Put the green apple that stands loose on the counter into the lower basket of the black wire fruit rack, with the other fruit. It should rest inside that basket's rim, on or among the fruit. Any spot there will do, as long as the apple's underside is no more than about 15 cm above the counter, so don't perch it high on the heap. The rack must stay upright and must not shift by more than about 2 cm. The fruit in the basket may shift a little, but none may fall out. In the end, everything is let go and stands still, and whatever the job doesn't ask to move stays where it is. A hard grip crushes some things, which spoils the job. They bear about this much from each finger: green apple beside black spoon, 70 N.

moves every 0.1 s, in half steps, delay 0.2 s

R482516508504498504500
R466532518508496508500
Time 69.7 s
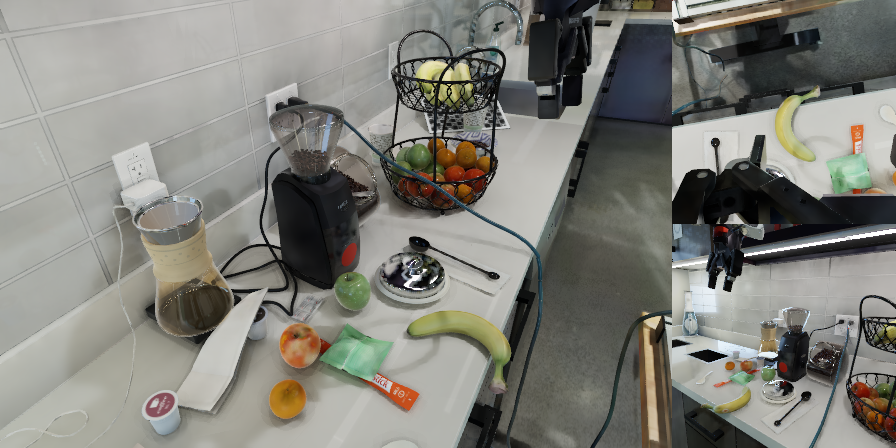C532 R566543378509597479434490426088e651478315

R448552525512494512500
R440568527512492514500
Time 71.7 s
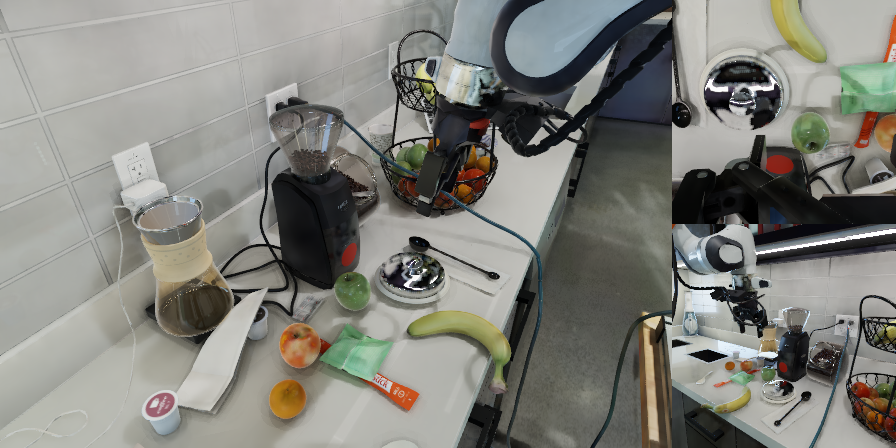C532 R533583395482598506445495416088e634474326

R462566514508492510500
R458568517510494512500
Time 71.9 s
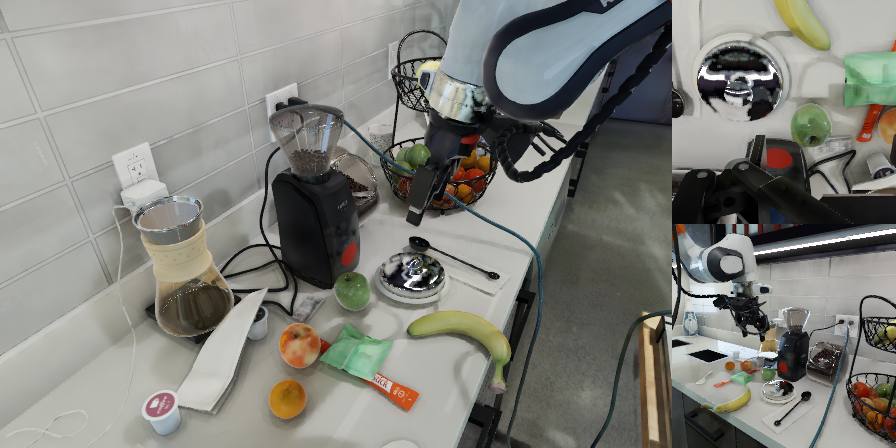C532 R529588397479597509447496415088e630474328

R452574521510494514500
R464562516508494510500
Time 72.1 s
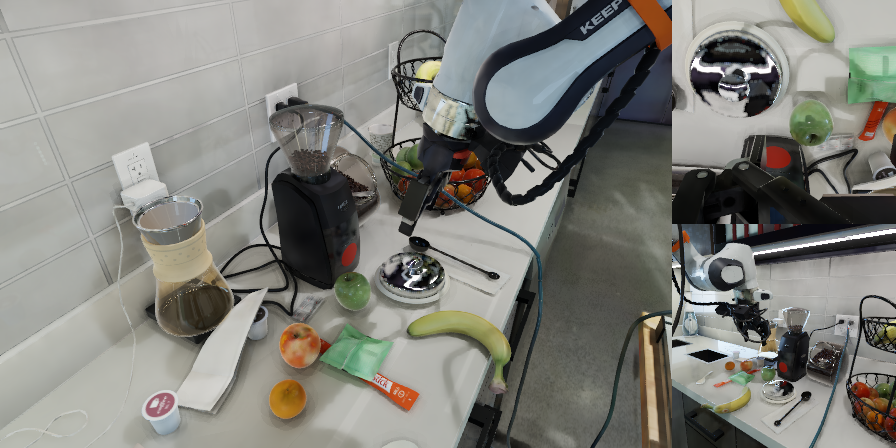C532 R526592398476596511448497415088e626474331

R464568518508494508500
R460568521508494510500
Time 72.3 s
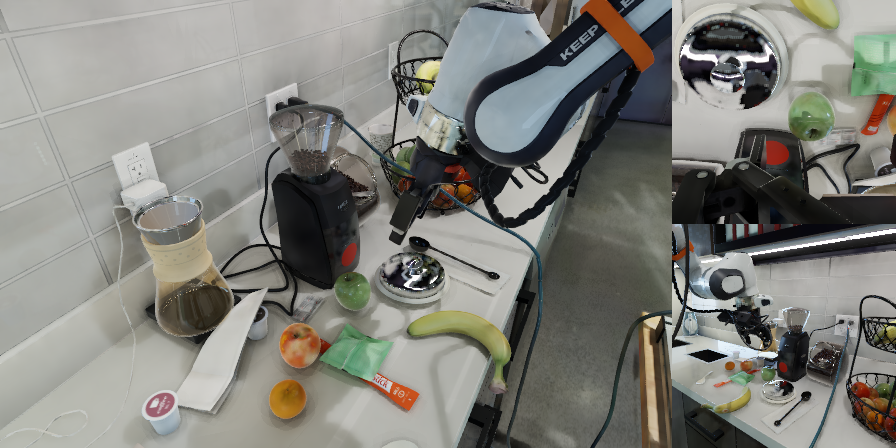C532 R523597399473595513449497414088e621475334

R456570525510494510500
R462562523508494508500
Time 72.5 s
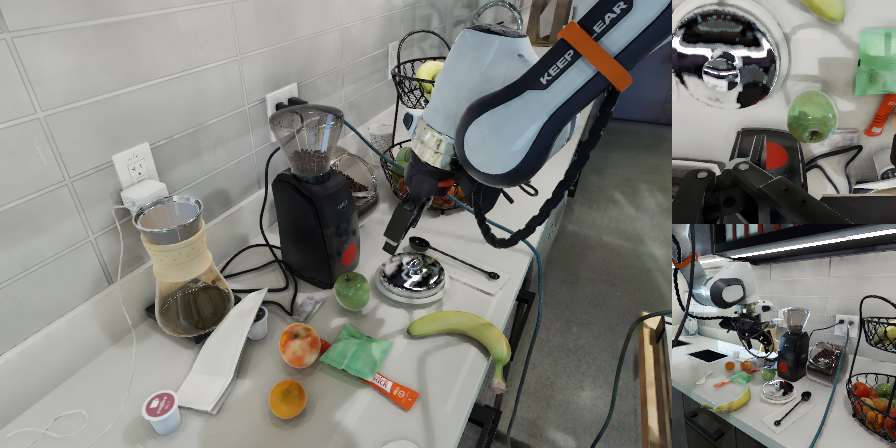C532 R520602400470594514450497413088e616475336

R464556524508494506500
R466546522506496504500
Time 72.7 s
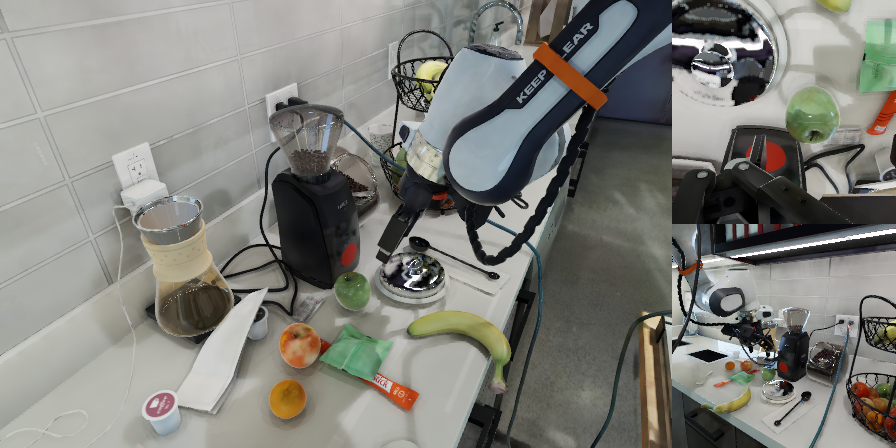C532 R517607401468593516451498413088e610477339

R468538520506496504500
R474532520506496504500
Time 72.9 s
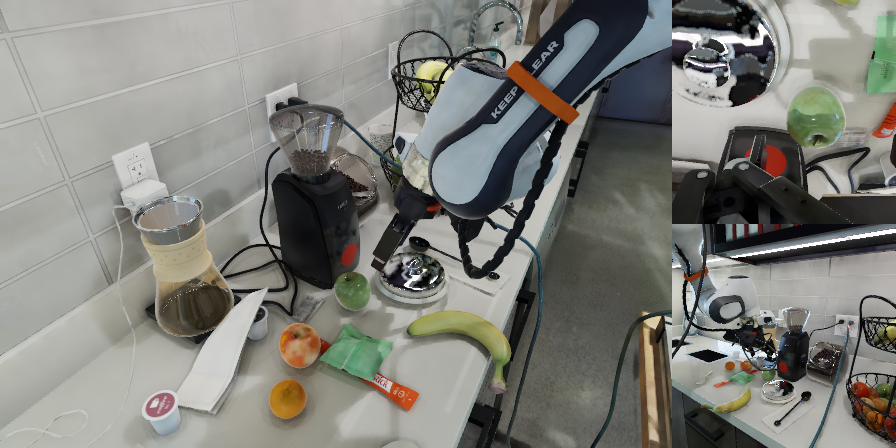C532 R515611402466593517452498412088e605479341

R478528518504496504500
R484522516
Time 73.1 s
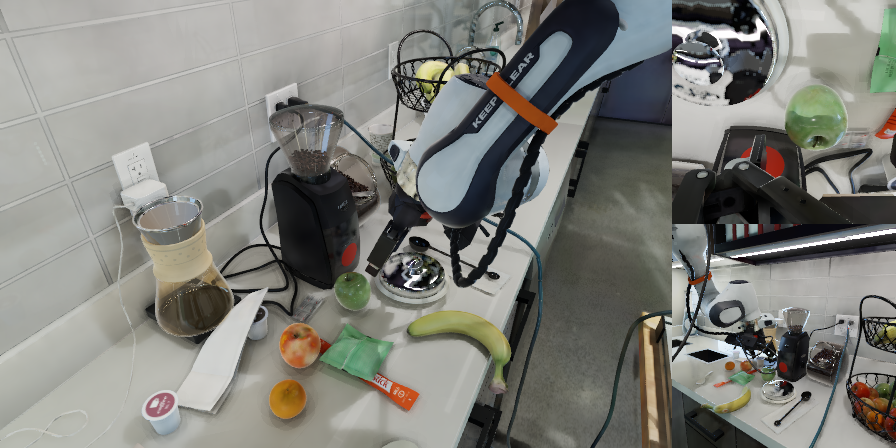C532 R513614403465592517452499412088e601480342

R486518516
R486516514504498502500
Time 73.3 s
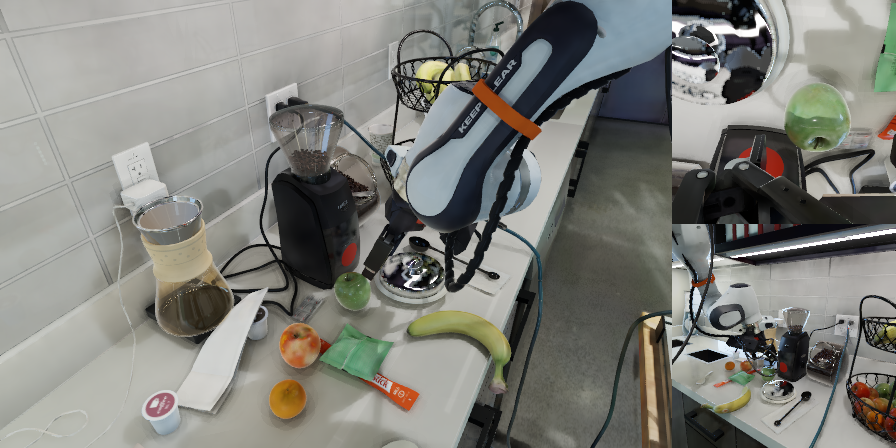C532 R512616404465592518453499412088e599481344

R486516512
R488516510
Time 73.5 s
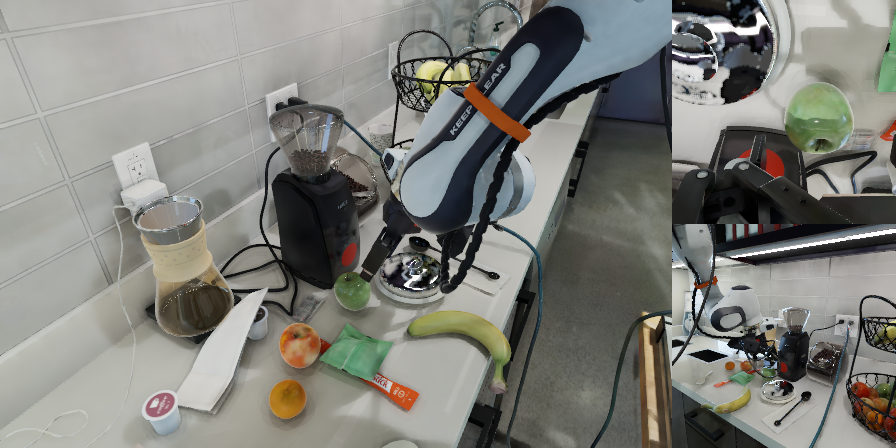C532 R511618405464592518453499412088e597482345

R492512510
R494506508
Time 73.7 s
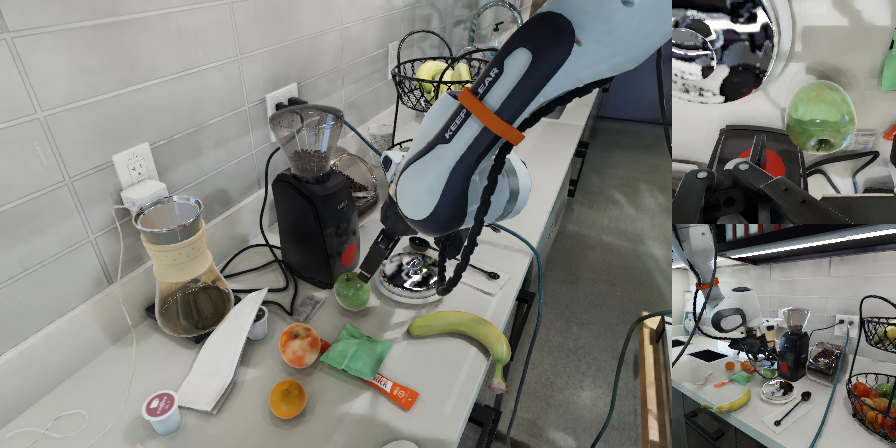C532 R510619405464591518453499412088e596483346

R498502508
R498500506
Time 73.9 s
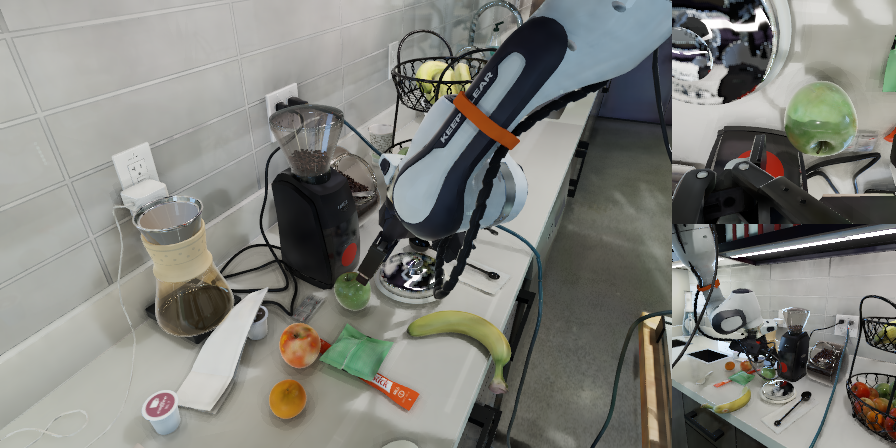C532 R509620405464591518453499412088e595484347

R500498506
R500498504
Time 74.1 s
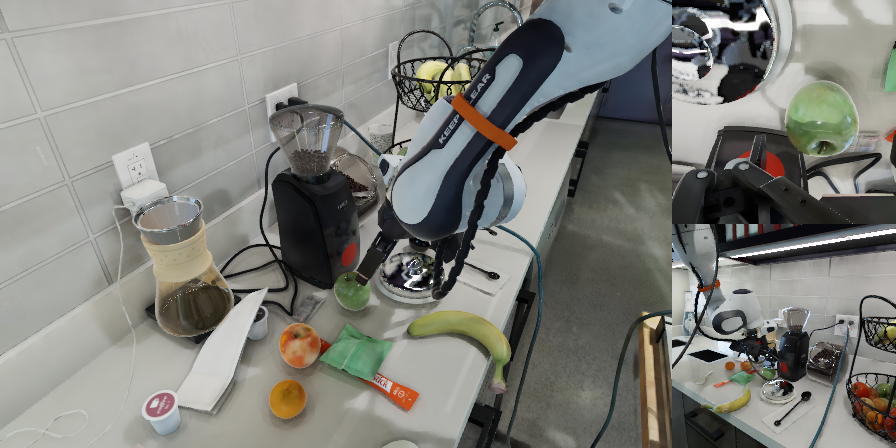C532 R509620405464591518453499412088e595484347

hold
hold
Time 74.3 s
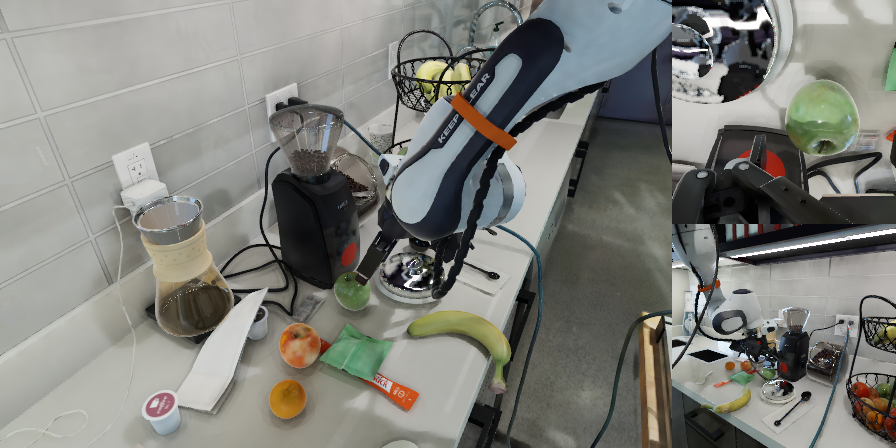C532 R509620406464591519453499412088e595484347

hold
hold
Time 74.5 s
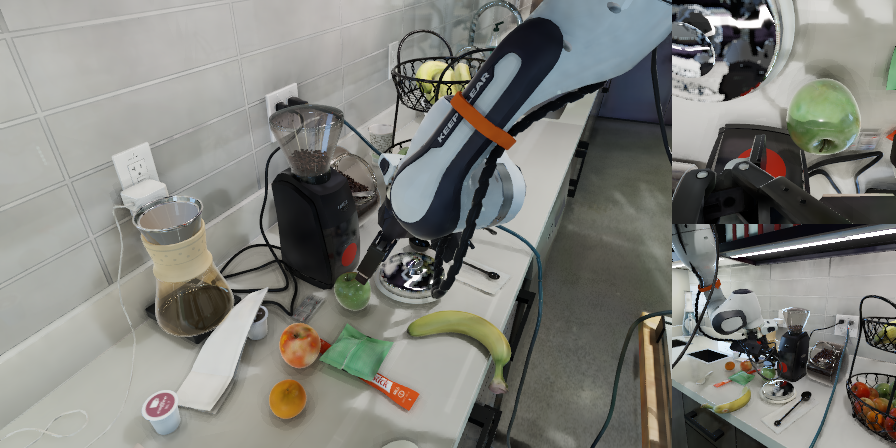C532 R509620406464591519454500411088e595484347

R484514502
R470528504
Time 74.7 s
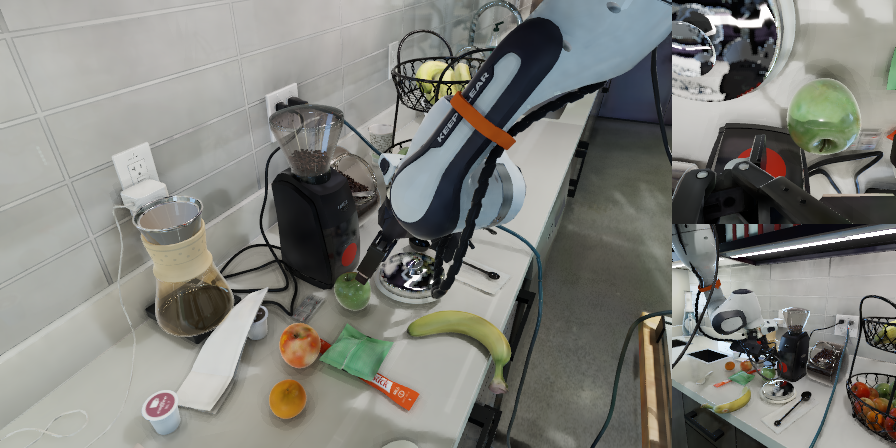C532 R509620406463591519454500411088e595484347

R460554509
R456576515
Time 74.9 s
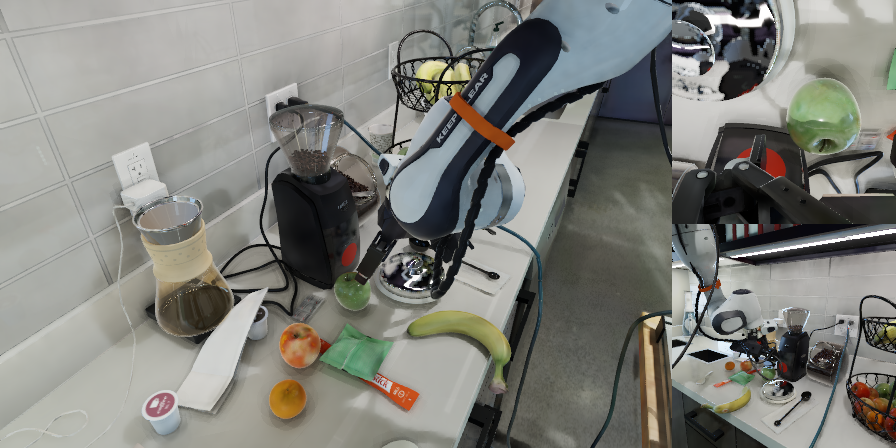C532 R508620406463591519454500411088e594485348

R466566516
R470564518
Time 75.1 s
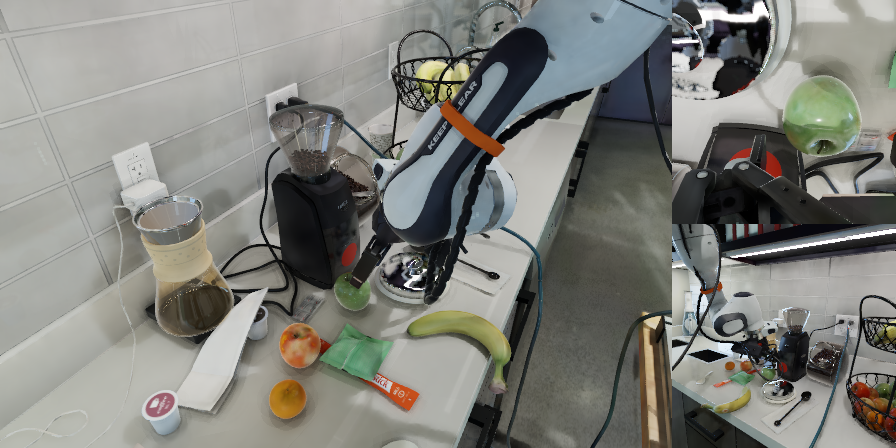C532 R506623406463591519454500411088e591487350

R472558518
R474548516
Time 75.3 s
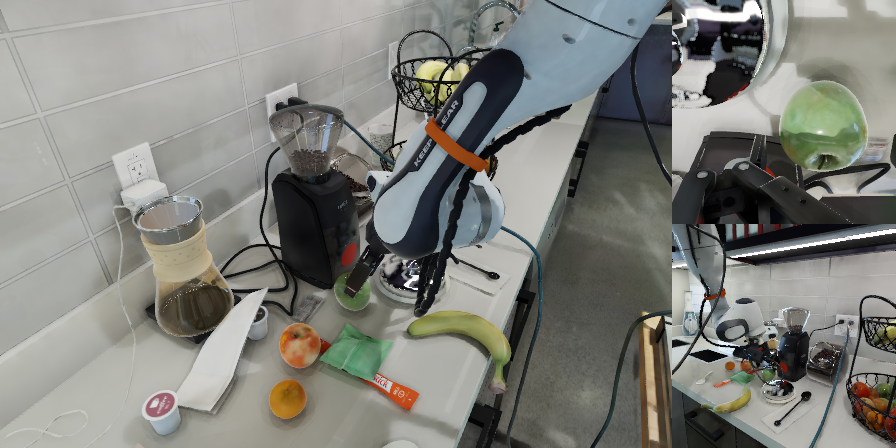C532 R503629407464591519454500411088e587490353

R476544514
R482530510502500502493
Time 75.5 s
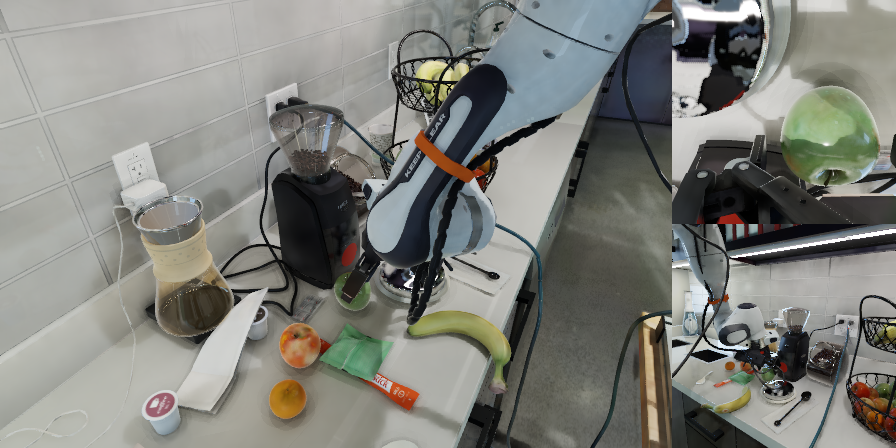C532 R502633408464591519454500411088e584493356

R488520508502500502493
R492508504502498500484
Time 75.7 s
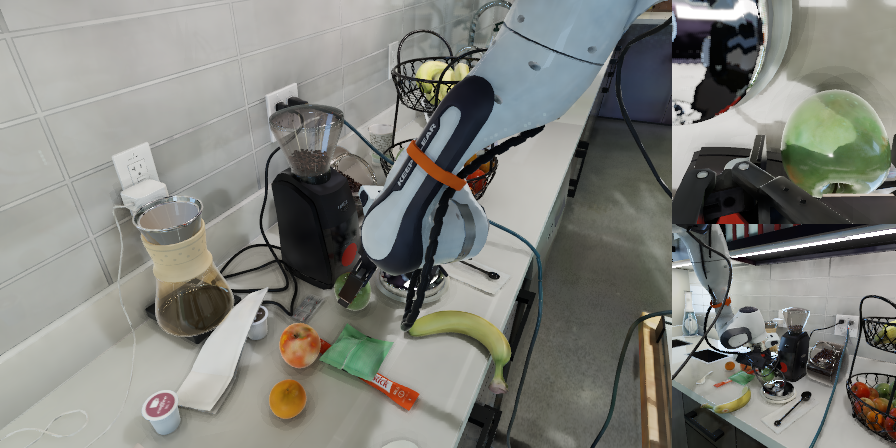C532 R500636409464591519453500412087e582496358

R496502502500498500490
R498494500500498500470
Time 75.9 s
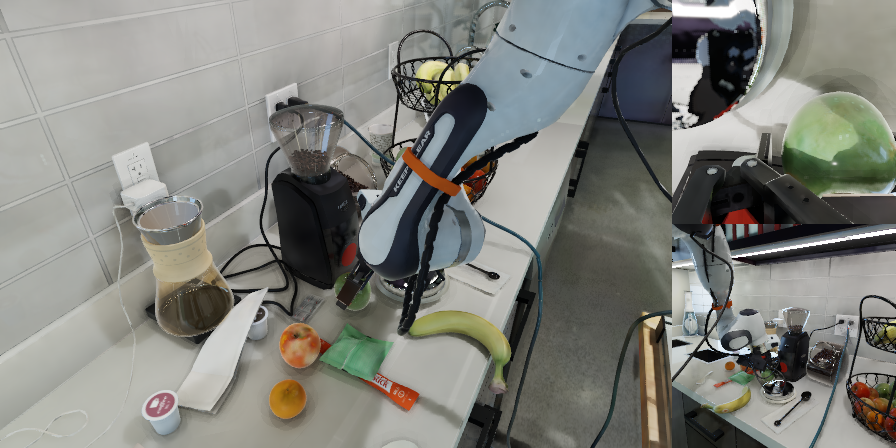C532 R500638410463591520453500412080e581497359

R502492498500498500478
R504488498500498500460
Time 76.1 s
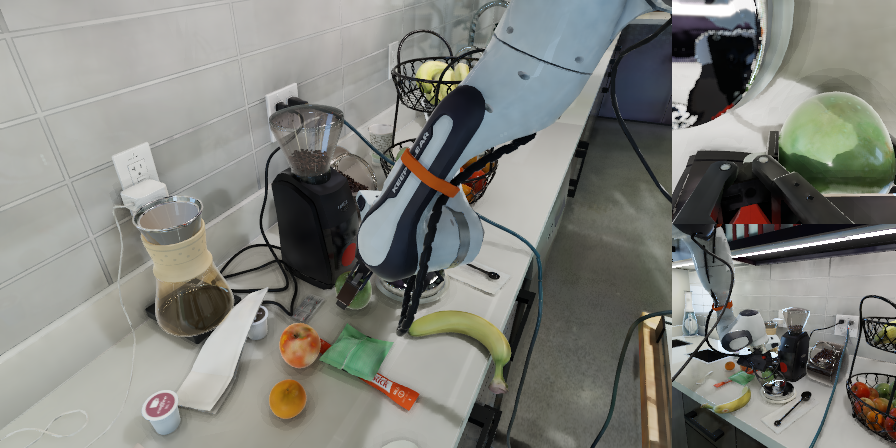C532 R499638410463591520453500412070e581498359

R504484496500500500460
R512458494500500500460
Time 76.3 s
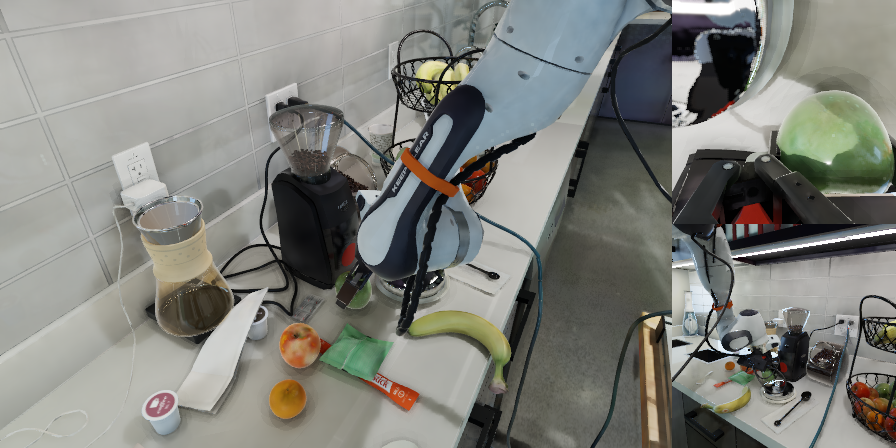C532 R499638410463591520453500412068e581498359

R520430492
R544392493500498502490
